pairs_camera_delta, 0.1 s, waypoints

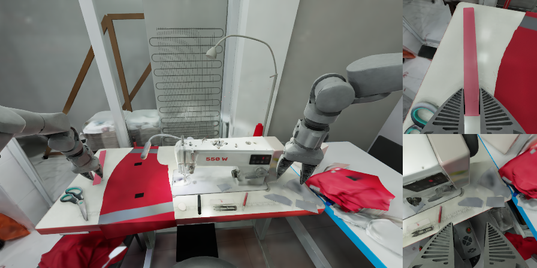R 324 160 596, 5 78 63, 94 17 -29, 69. L -533 217 828, -14 63 77, 94 -17 31, 32. Base. Camera 630, 1 -87 -50

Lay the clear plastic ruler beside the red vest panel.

R: position x=+1 y=+0 z=+1 rotation rx=-0.1 ry=+0.0 rz=-0.2 grip=+1 | L: position x=+0 y=+4 z=+1 grip=-5 | base forward=+0 left=+0 turn_left=+0.0
